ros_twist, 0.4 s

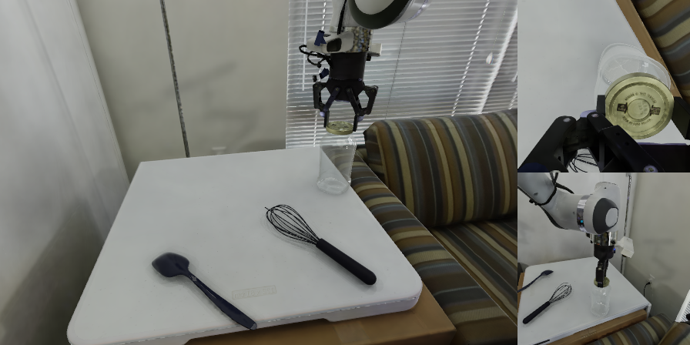R 696 -123 173, 0 0 -100, -93 -38 0, 65. Camera 323 462 433, 66 -57 -50, -67 -75 -3

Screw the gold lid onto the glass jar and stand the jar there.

twist: {linear: {x: -0.001, y: 0.000, z: -0.002}, angular: {x: 0.01, y: 0.01, z: -1.39}}
gripper: {position: 0.024}
